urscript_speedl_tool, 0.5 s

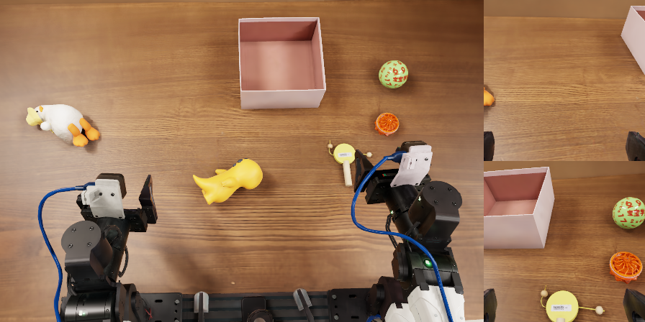R 266 732 246, -16 39 91, 99 12 12, 83. L -214 731 192, 6 35 94, 100 -4 -5, 83. Camera 893, 0 95 30, 100 0 0

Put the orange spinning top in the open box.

speedl(in_tool([-0.017, 0.069, 0.073, -0.11, -0.54, -0.01]), a=5) # right
rq_move(35) # right
speedl(in_tool([-0.001, 0.061, 0.010, -0.43, -0.35, 0.38]), a=5) # left
rq_move(36) # left
